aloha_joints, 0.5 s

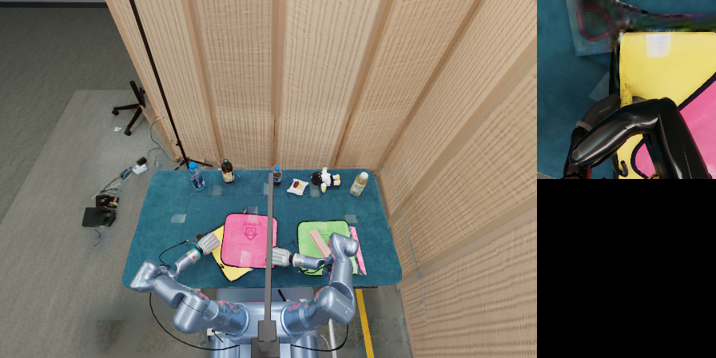R joints 64 -94 -24 -79 -89 64 -46, 304 -67 21, 0 1 -100, 7 100 1, 76, tips -34 87 122, -44 149 134, -48 85 91, -60 85 75, -70 83 58. L joints -32 -84 2 -64 103 57 26, 373 286 14, 0 0 -100, 57 -82 0, 8, tips 26 98 106, 50 109 129, 49 82 88, 57 80 67, 73 82 57. Camera -132 4 1418, 55 -2 -83, -1 -100 1
[-0.552, -1.467, 0.034, -1.113, 1.803, 0.995, 0.449, 0.08, 0.026, 0.098, 0.106, 0.050, 0.109, 0.129, 0.049, 0.082, 0.088, 0.057, 0.080, 0.067, 0.073, 0.082, 0.057, 1.122, -1.639, -0.411, -1.372, -1.548, 1.111, -0.798, 0.73, -0.034, 0.087, 0.122, -0.044, 0.149, 0.134, -0.048, 0.085, 0.091, -0.060, 0.085, 0.075, -0.070, 0.083, 0.058]

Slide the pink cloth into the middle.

[-0.552, -1.467, 0.034, -1.113, 1.803, 0.994, 0.449, 0.00, 0.026, 0.098, 0.107, 0.050, 0.109, 0.129, 0.049, 0.082, 0.088, 0.057, 0.080, 0.067, 0.073, 0.082, 0.057, 1.123, -1.651, -0.406, -1.384, -1.535, 1.100, -0.825, 0.81, -0.034, 0.087, 0.122, -0.044, 0.149, 0.134, -0.048, 0.085, 0.091, -0.060, 0.085, 0.075, -0.070, 0.083, 0.058]
